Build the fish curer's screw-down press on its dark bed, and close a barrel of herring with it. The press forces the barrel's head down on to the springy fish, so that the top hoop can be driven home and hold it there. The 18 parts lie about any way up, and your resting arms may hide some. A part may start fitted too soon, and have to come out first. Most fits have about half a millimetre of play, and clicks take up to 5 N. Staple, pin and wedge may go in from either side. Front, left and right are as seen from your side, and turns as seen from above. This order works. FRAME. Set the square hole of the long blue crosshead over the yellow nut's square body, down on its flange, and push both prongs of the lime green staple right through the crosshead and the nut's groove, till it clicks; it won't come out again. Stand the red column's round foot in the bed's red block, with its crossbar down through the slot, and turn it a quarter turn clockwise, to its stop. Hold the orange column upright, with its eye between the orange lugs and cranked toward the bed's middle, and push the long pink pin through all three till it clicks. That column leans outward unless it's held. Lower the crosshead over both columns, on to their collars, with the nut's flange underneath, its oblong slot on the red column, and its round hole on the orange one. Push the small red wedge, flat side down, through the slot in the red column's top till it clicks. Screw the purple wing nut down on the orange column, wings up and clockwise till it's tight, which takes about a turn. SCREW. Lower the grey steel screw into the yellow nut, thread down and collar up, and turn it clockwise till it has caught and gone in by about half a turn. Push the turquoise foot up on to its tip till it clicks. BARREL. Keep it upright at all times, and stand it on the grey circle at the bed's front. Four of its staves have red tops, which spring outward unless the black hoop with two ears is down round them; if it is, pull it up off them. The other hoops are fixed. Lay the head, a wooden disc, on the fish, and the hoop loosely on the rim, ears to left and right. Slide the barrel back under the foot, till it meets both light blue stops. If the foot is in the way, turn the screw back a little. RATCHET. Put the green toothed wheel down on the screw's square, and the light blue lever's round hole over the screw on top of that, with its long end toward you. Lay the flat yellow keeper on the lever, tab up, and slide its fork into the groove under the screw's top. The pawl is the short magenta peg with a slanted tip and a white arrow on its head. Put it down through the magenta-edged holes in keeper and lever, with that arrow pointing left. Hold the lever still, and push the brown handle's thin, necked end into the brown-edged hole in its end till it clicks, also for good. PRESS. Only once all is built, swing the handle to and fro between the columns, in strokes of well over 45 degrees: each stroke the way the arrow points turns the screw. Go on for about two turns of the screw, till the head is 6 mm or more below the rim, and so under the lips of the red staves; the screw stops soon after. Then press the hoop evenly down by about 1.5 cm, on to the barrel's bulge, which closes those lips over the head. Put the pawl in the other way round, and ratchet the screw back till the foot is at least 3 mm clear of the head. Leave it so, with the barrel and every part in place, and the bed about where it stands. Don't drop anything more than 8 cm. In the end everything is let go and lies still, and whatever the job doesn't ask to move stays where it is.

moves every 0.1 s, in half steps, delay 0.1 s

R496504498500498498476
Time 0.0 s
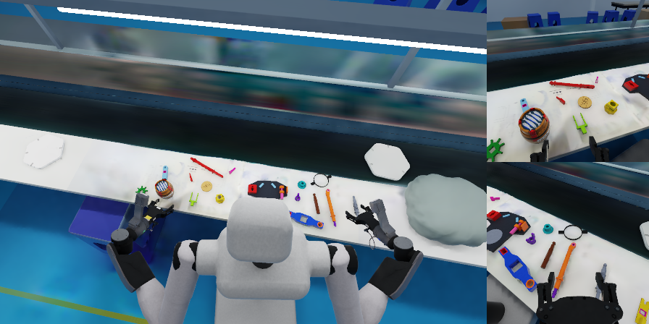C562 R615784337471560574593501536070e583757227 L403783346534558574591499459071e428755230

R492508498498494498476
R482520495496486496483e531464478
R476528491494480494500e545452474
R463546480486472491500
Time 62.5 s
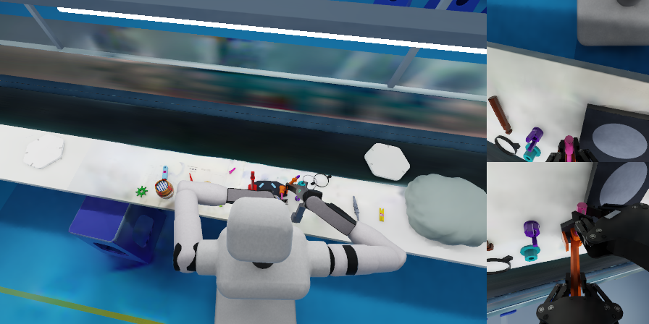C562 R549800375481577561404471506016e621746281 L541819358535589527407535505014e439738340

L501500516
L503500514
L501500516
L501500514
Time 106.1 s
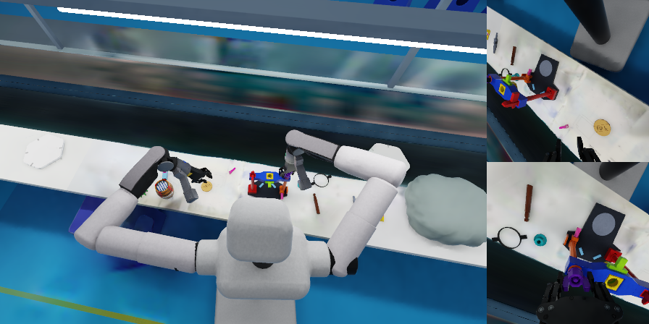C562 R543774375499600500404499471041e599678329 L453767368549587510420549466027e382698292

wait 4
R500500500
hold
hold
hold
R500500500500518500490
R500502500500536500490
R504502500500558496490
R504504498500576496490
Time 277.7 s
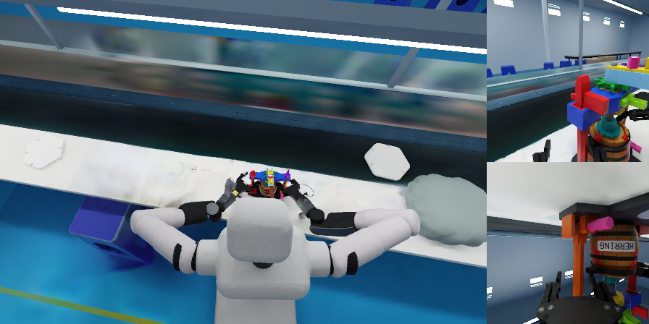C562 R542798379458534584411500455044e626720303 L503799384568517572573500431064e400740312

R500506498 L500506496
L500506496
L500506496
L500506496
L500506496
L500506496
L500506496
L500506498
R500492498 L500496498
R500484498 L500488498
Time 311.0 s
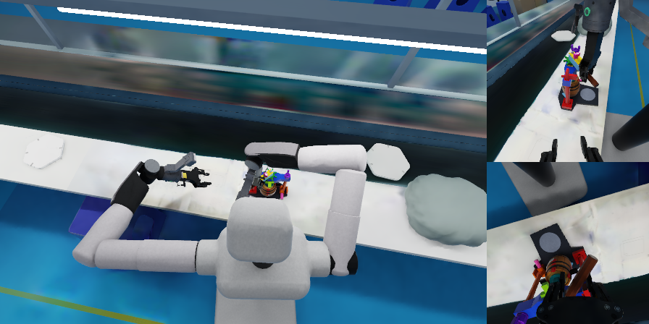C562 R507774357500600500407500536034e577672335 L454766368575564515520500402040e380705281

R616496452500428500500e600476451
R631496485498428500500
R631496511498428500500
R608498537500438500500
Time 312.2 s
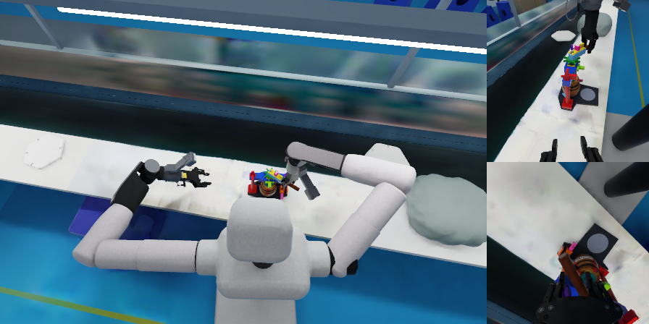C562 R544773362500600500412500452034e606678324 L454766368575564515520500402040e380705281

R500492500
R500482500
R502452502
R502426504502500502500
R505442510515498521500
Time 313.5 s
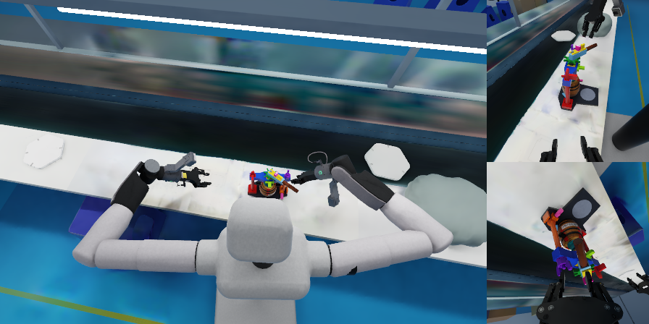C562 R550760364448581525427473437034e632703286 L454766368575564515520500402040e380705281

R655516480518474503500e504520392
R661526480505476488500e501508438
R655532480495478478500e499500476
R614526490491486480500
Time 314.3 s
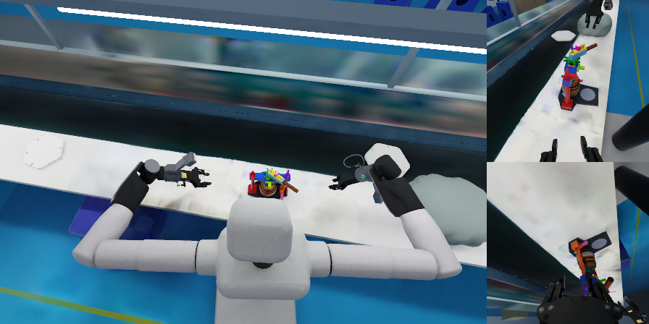C562 R590767360452586516442483420034e634706271 L454766368575564515520500402040e380705281

R504500500
hold
hold
hold
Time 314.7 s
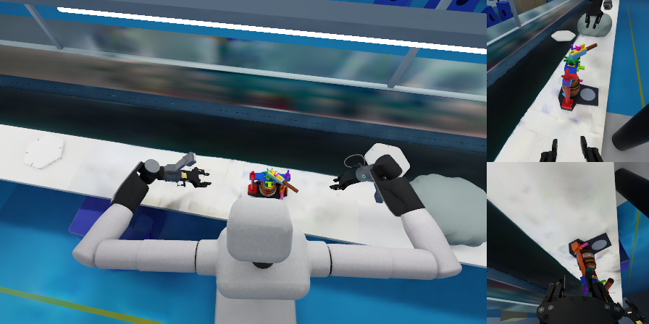C562 R591767360452586516443483420034e634706272 L454766368575564515520500402040e380705281

hold
hold
hold
hold
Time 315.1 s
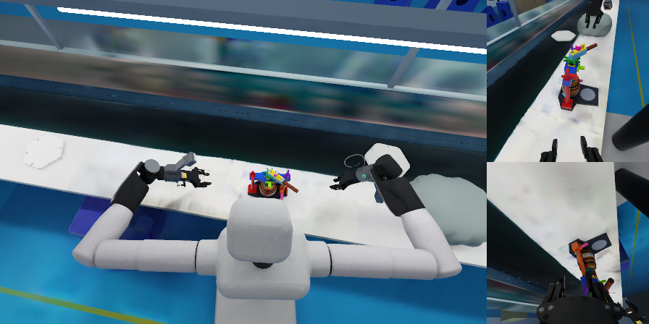C562 R591767360452586516443483420034e634706272 L454766368575564515520500402040e380705281

hold
hold
hold
hold
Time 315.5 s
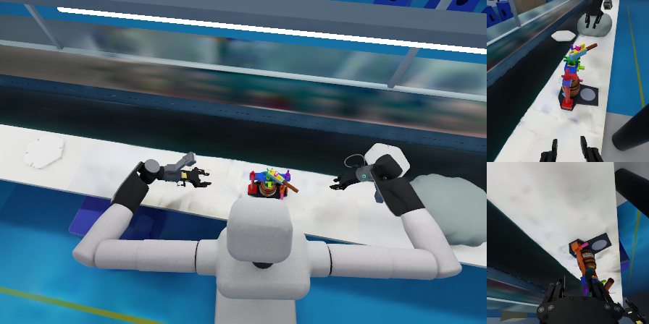C562 R591767360452586516443483420034e634706272 L454766368575564515520500402040e380705281

hold
hold
hold
hold
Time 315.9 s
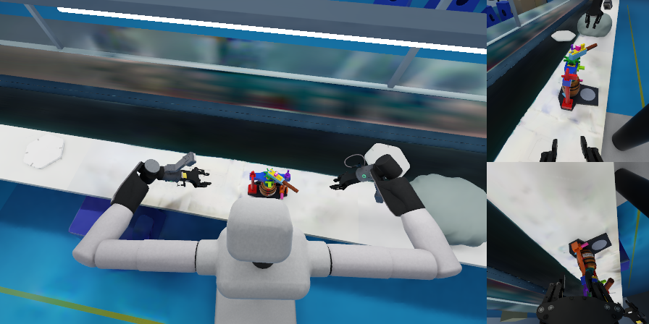C562 R591767360452586516443483420034e634706272 L454766368575564515520500402040e380705281

done
